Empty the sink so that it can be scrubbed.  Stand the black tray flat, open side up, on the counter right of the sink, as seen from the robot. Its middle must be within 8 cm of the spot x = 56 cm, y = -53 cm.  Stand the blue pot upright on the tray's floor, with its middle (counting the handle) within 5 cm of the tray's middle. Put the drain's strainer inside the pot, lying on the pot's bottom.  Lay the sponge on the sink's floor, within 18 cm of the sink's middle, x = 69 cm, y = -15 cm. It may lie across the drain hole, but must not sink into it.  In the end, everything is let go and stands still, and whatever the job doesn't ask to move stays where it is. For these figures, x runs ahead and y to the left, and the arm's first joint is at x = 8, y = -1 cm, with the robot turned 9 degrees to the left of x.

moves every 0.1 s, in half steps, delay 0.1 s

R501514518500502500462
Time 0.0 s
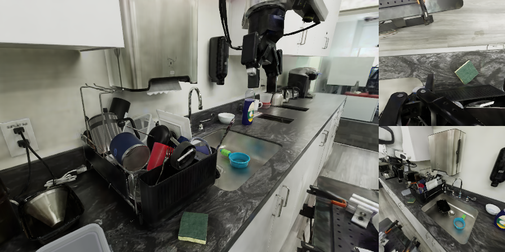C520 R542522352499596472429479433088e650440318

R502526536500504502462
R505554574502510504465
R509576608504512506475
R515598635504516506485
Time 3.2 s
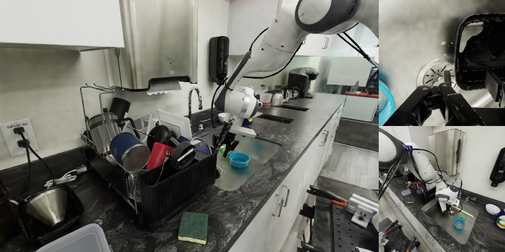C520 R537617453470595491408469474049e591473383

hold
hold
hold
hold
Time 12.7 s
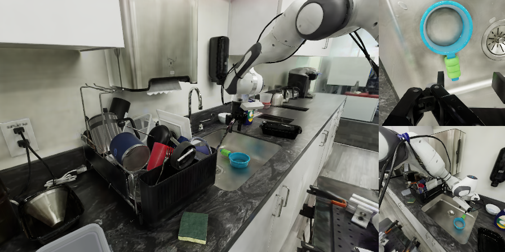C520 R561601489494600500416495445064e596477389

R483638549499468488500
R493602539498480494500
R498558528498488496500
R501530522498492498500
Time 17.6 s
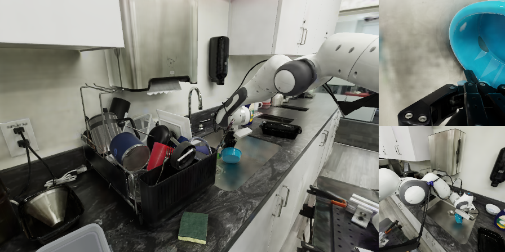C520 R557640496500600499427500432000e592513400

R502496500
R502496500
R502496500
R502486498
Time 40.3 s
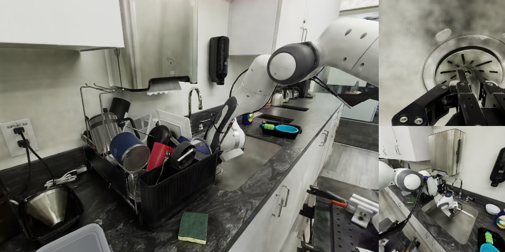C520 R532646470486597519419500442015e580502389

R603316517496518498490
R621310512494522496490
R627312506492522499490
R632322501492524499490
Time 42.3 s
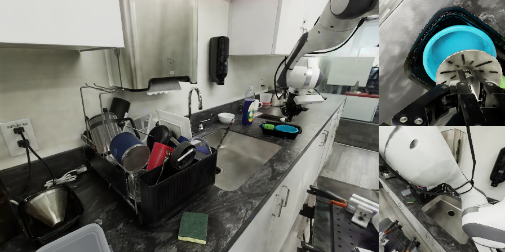C520 R641586499500598522400502490015e621462387

R495512510500498506490
R487502509500498506490
R486494507500498506490
R490492505
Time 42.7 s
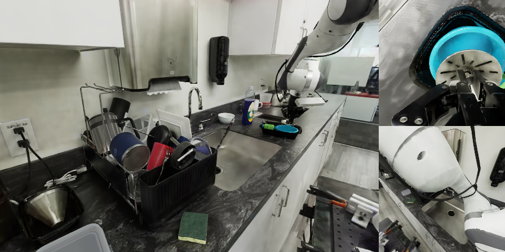C520 R643589500500598521400502491015e622464389

R492492503
R494494500
R496496498
hold
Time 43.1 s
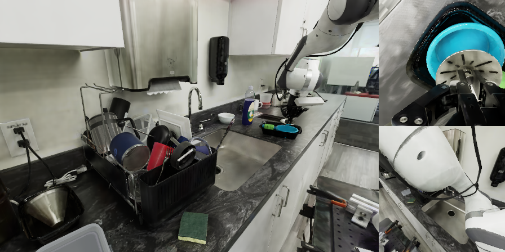C520 R642589501498598522400500490015e622464389

hold
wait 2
R500512502
R498528506
R498544506
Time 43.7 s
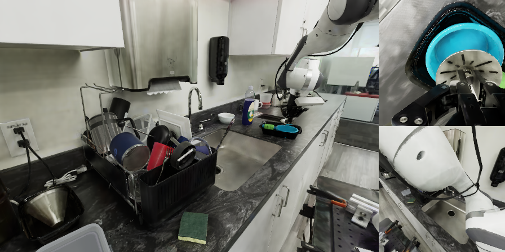C520 R641589501497598521401500490015e622464389

R499556508
R501562510
R503562514
R505556516506500496490
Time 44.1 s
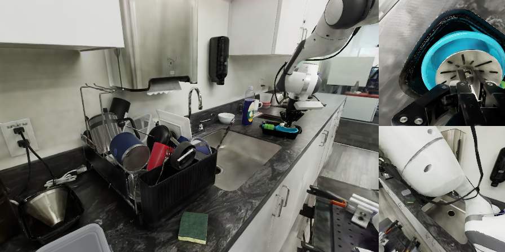C520 R641595499496598519401498490015e622467392

R505550516506500496490
R505540514506500496490
R503532514506500498490
R503520514506500498490
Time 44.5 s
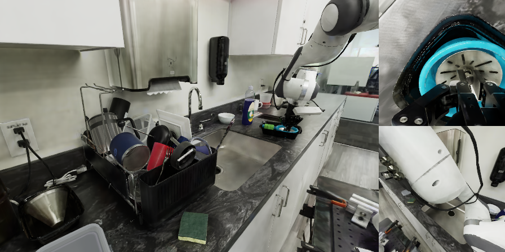C520 R641602499497598519401499489015e622470394

R505512514506500498490
R505508514506500498490
R505506512506502498490
R503508512506502498517
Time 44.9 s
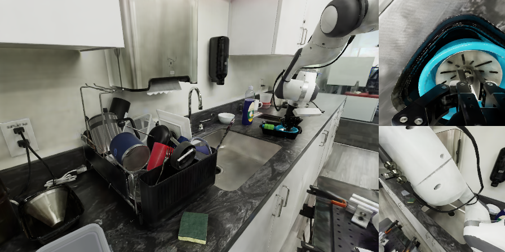C520 R641603500496598519401499489015e622471395

R503508510506502498517
R503508508504500498517
R502508504502500498509
R502504502
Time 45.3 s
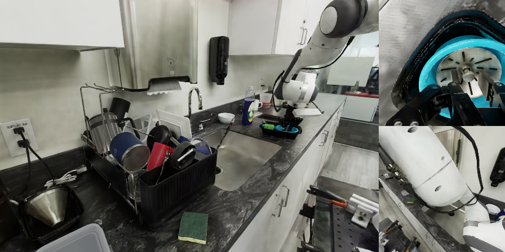C520 R641603501497598521401499489032e622472395

hold
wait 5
R500478498
R500454498
R496418494
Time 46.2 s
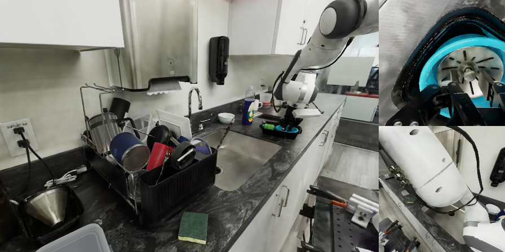C520 R641603502498597522401500489032e622472395

R491388485
R461396455498496500540
R435418424498492500540
R396456383498486500540
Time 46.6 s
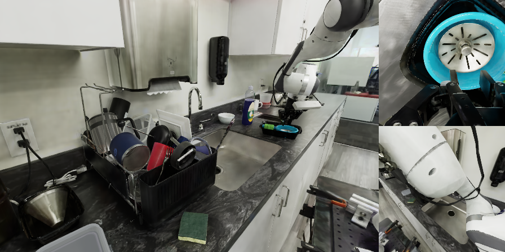C520 R641593505498597525401501488035e622468392

R374484356500482500540
R359498341504480498534
R353500336506478500525
R354498333506476500516
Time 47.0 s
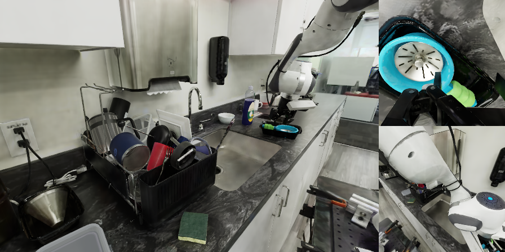C520 R621590490495596526403501478076e617458382

R356492333506478500507
R365490335508478501500
R367490335508478501500
R374490330508478501500
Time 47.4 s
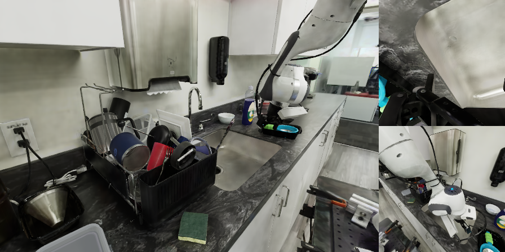C520 R597592470492595529407503464088e612452373

R380492330508480501500
R386492327508480501500
R392492325506480502500
R400492320504478504500
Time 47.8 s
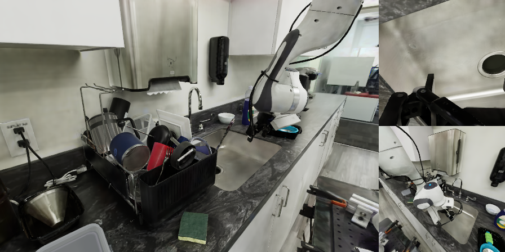C520 R579594451489594532412505454088e608449365

R406490320502478506500
R416490317500478506500
R424490319498478506500
R430490316498476506500
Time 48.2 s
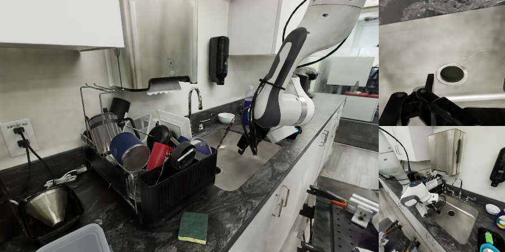C520 R559596422482593531420505440088e604447356

R435490314500476506500
R441490314500478506500
R447490313500478506500
R447490313500478506500
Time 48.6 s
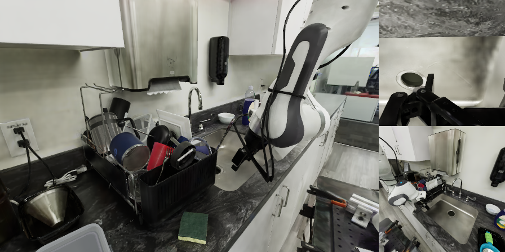C520 R545597395476593528429502429088e600446348

R450490317500478506500
R448492319500478506500
R448496321500476506500
R444502327500476506500
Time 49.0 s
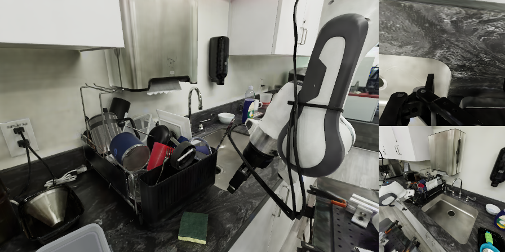C520 R535597367469592523440500420088e596446338

R439506332500478504500
R427510373500470502500
R416510409500462500500
R417512461502450498500
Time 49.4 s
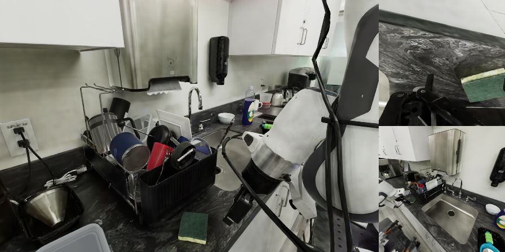C520 R527597343464592518451498413088e592447329

R422512497502442494500
R441512516501450492500
R460510527501462492500
R481508517502476494500
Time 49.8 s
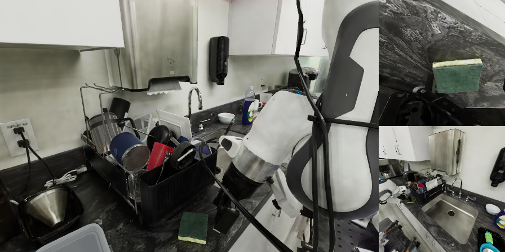C520 R513597338460591509477499403088e589449332

R494506506500486494500
R504506498500492496500
R508506495498494496500
R508504495498496496500
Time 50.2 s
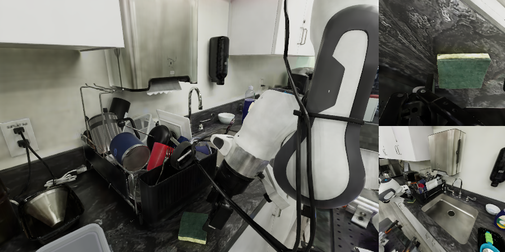C520 R510598340460591507483500401088e588450335

R508504497
R508504499
R506500500
R506500500
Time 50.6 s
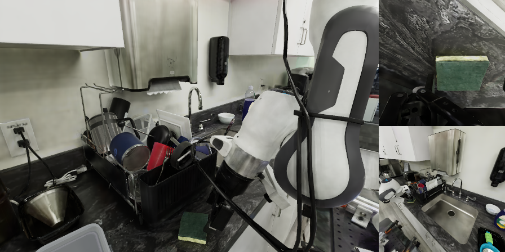C520 R511599339461592506485500401088e588450335

R504498500
R504496500
R502496500
R502496502
R502496502
R502496502
R502496502
R502496502
R496514504
R492530505
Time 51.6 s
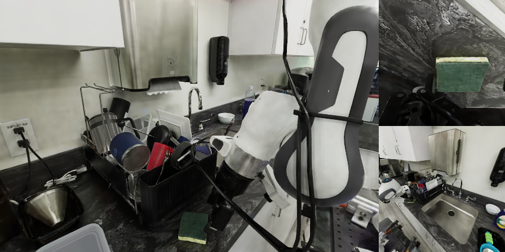C520 R511599339462592505485499401088e588450336

R486544505
R480556505
R474558506
R468554506
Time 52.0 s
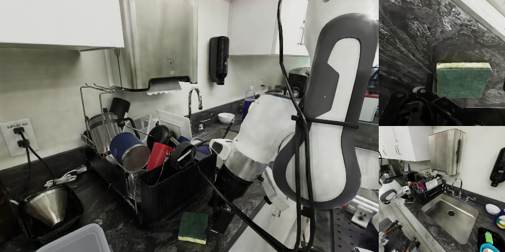C520 R512602340463593505486499401088e586452337

R470544506
R474532504
R478522503
R480516503
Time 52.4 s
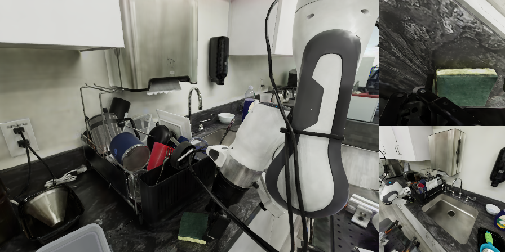C520 R510606340464593504485499401088e582455338

R482514503502500504460
R484514503502500504460
R486516503502500504460
R490514503502498502460
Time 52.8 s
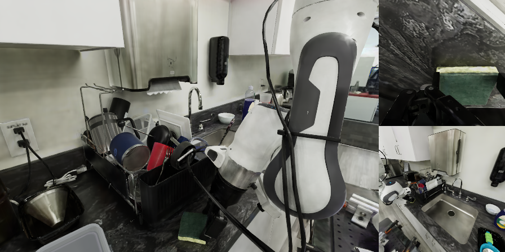C520 R509606340463593505485499401074e581456339

R494510500502498500460
R498510496500498498460
R501510492500498498460
R505512486498496496463
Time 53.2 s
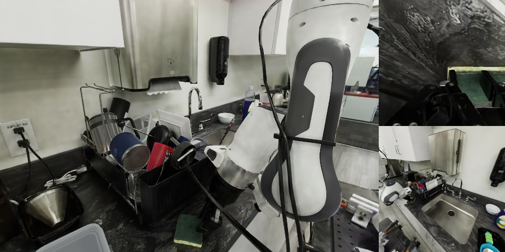C520 R507606342460591507484500401031e579457339

R507514482498496496473
R507514487498496494483
R508514493498498494493
R508512495
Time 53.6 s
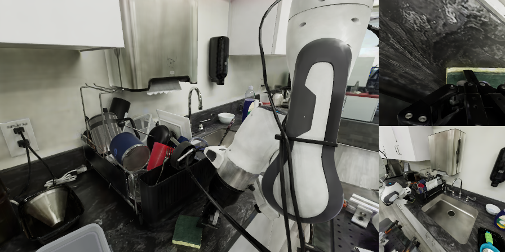C520 R507607341460591506485500401000e579457339

R508512495
R508512495
R508512495
R514498493
R520484493
R515472489500498496540
R511458485500500498540
R503456482500500498540
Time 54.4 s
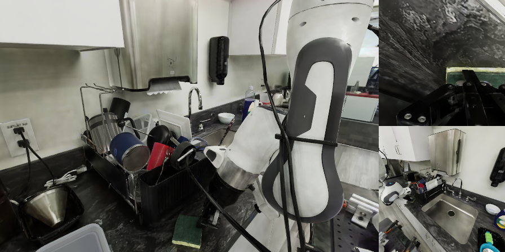C520 R507606341460591506485500401007e579457339

R497456480500500498540
R499460486500500498540
R501466492500500498540
R506470498500500498540
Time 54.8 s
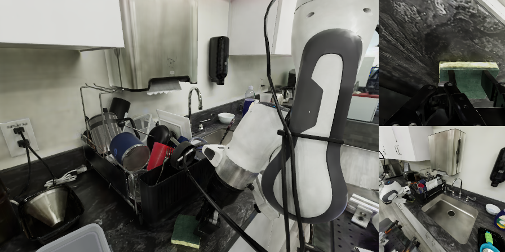C520 R505604338460591506485500401044e581456336

R508474501500502498539
R510474499500502498530
R510474499500500498521
R508474497500500500512
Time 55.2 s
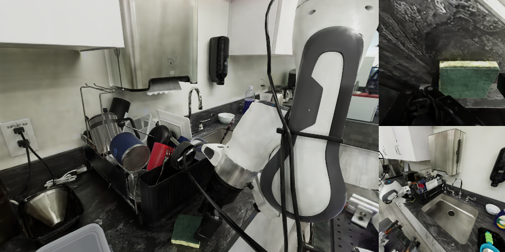C520 R505603339460592506485500401080e581455336

R506478498
R510486499
R510496501
R506502502
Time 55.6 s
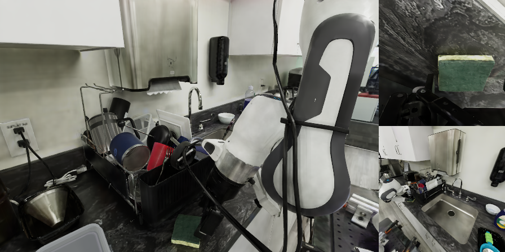C520 R506600338460591506485500401088e584453334

R502504502
R498504500
R496504500
R496502500
R496502500
R496502500
R496502500
R496502500
R496502500
R486516501
R476530500500502500500
R470542502
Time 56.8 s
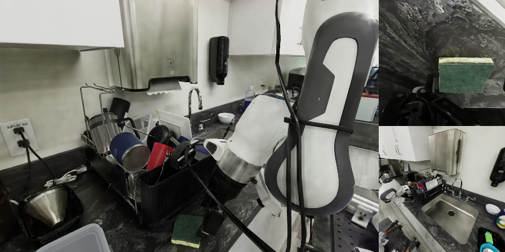C520 R507600338460592506485500401088e585452334

R468550502
R470548502
R472544502
R478532501
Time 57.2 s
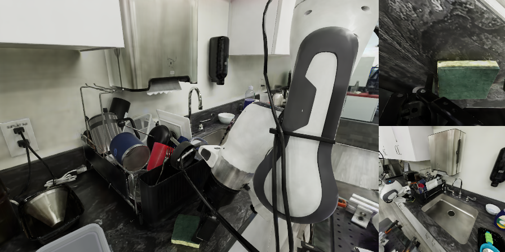C520 R504605338461592506484499401088e580456335

R482522501
R486514501
R490508501
R492506501
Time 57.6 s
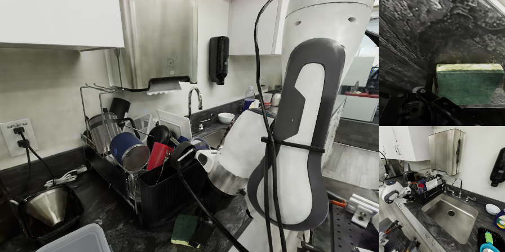C520 R502608338462592506483499401088e577459336

R492506501
R494506500
R496506500
R496504500
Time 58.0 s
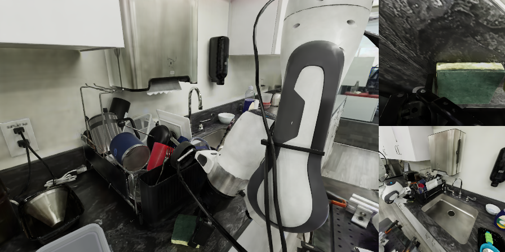C520 R502608338461592506484500401088e576459336

hold
hold
hold
hold
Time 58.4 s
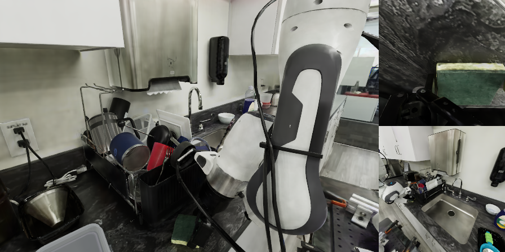C520 R501609339460592507484500401088e576460336

hold
R502498500500502500477
R502498500500502500477
R502498500500502500480
R502498500498502500490
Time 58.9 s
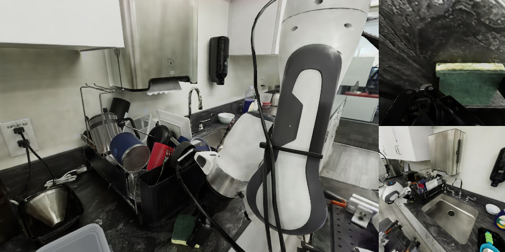C520 R501609339460592507484500401071e576460335

hold
hold
hold
hold
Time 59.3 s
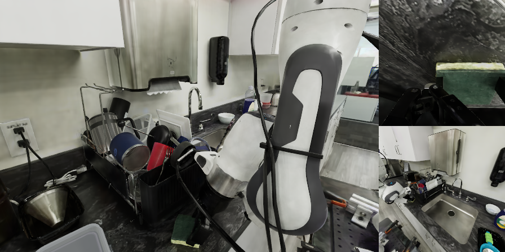C520 R501609339460592507484500401067e576460335

hold
hold
hold
hold
hold
